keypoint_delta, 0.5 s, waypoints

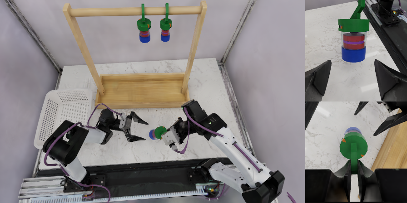R 65 768 285, -72 69 -1, -46 -47 75, 10. L -54 844 317, 99 3 -16, -16 9 -98, 77. Camera 965, -1 87 50, 100 1 0

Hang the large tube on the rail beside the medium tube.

R497492501490490510499498494 L500500500500500496501498505
